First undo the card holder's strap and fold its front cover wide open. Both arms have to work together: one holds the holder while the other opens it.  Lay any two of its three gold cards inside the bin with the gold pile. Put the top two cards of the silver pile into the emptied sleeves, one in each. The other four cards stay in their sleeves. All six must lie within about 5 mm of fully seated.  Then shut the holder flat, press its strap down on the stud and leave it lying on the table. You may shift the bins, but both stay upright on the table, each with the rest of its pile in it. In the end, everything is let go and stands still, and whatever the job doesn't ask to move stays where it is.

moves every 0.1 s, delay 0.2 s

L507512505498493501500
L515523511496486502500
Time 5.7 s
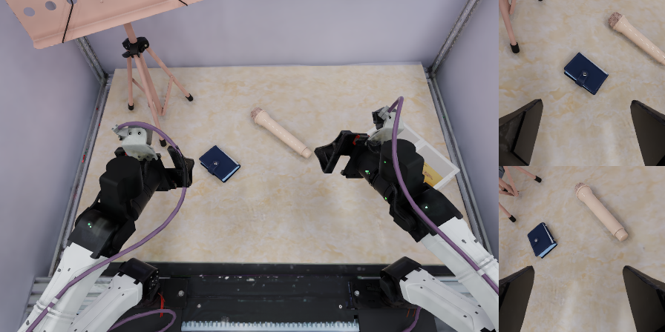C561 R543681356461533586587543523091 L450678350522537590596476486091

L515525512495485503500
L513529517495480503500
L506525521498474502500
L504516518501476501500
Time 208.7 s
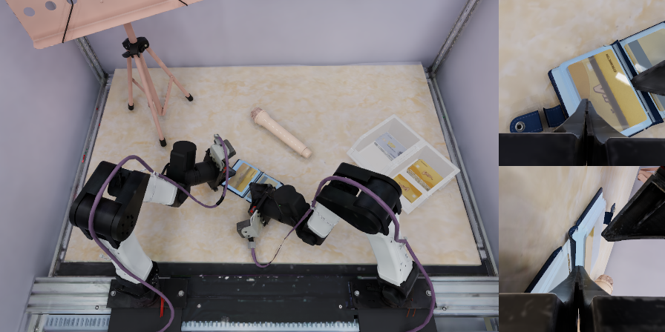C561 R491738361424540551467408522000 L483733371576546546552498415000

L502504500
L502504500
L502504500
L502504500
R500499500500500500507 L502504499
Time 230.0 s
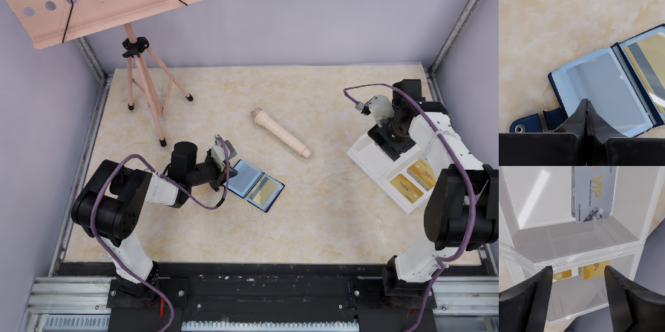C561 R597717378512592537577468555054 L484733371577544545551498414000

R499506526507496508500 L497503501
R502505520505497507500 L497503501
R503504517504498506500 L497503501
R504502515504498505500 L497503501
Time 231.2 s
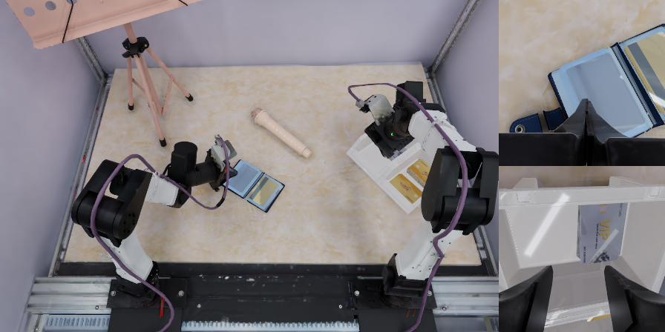C561 R596728385499593537579478557054 L484733371577544545551498414000

R502492510505498501500 L497503501
R503492510504498501500 L497503501
R503492509504498501500 L497503501
R503493507503499501500 L497503500
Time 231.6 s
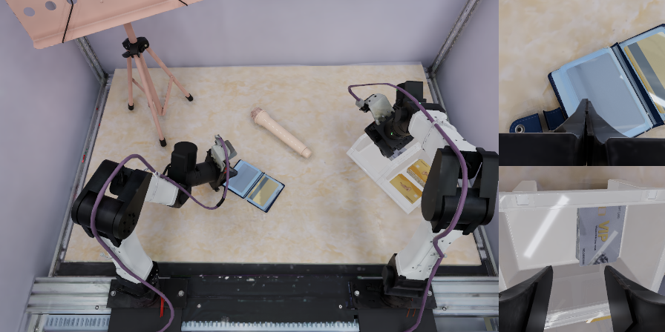C561 R596727385498592539579478557054 L484733371577544545551498414000

R501497504 L497503501
L497503501
L497503501
L497503501
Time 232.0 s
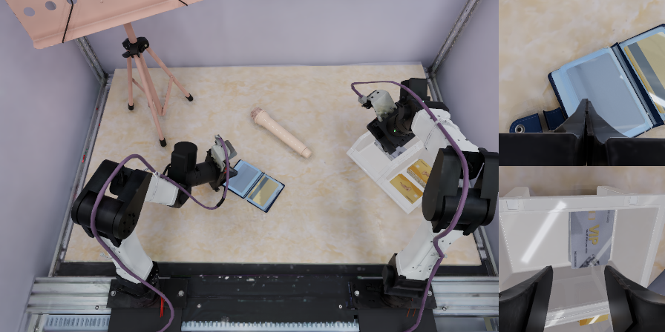C561 R597726387497591541578477557054 L484733371577544545551498414000

L497503501
R501508501499500501500 L497503501
R502515504498500503500 L497503500
R503521506497500504500 L497503501
R504524507497501504500 L497503501
R503516505498500503500 L497503501
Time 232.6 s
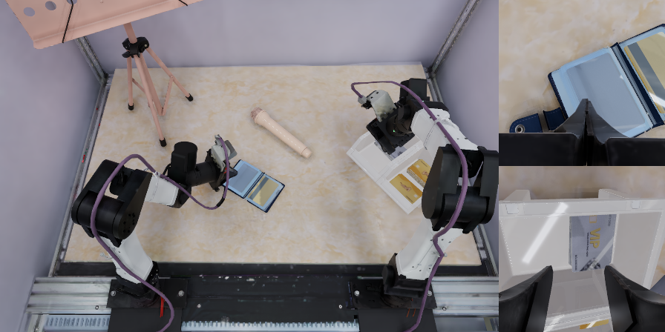C561 R597729388495592540579479558054 L484733371577544545551498414000

R501512505499500503500 L497503500
R501509506 L497503501
R502509506500500503500 L497503501
R502510504 L497503500
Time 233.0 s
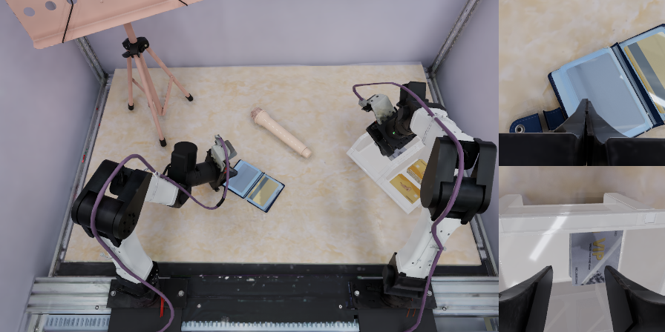C561 R598734390493592537580483558054 L484733371577544545551498414000

R501507502 L497503501
R500503501 L497503501
R499503501 L497503501
R500506500 L497503500
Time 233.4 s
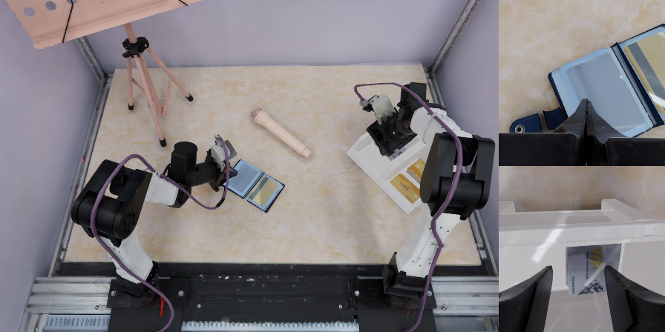C561 R598737391491593537580485558054 L484733371577544545551498414000

R500506500 L497503501
R500509499 L497503501
R499512497 L497503501
R499511496 L497503501
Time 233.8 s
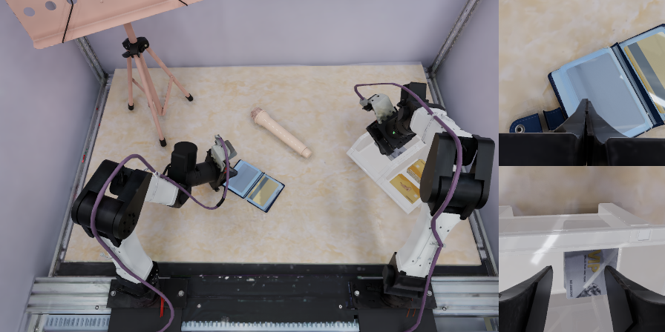C561 R598737392491592538580484558054 L484733371577544545551498414000

R499510494 L497503500
R499508493 L497503501
R499508492 L497503501
R499509491497500501500 L497503501
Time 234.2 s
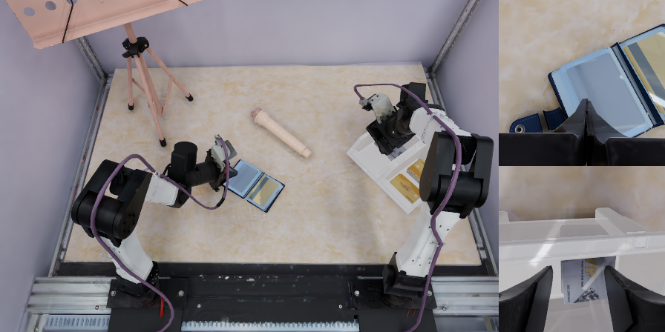C561 R598737393491592539580483558054 L484733371577544545551498414000

R499509491497500501500 L497503501
R499508492 L497503501
R499505494 L497503501
R500503497 L497503500
R500502498 L497503500
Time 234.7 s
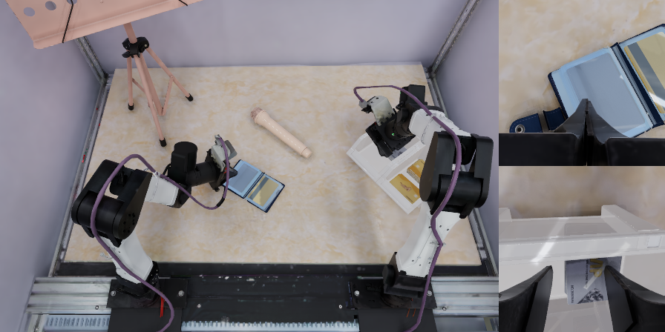C561 R598739391491592538580484558054 L484733371577544545551498414000

R500502498 L497503500
R500502498 L497503501
R500502498 L497503501
R500502498 L497503501
R500502498 L497503501
R500502498 L497503500
R500501498 L497503500
R499501498 L497503500
R500501498 L497503501
R496501495 L497503501
R493502493 L497503501
R493501493 L497503501
R491501491 L497503500
R490501490 L497503501
R489501488 L497503501
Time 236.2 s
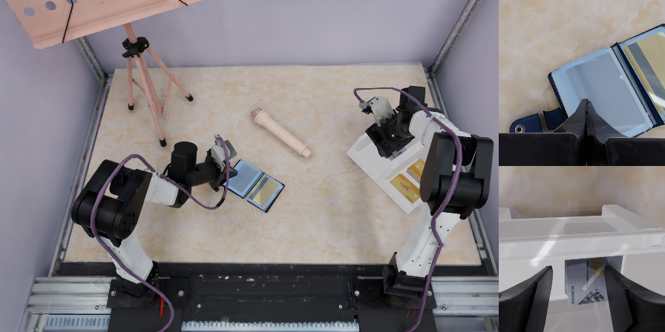C561 R598739391491592539580483558054 L484733371577544545551498414000

R489501488497501500500 L497503501
R489501488496501500500 L497503501
R490501489497501499500 L497503501
R491502489498501497500 L497503501
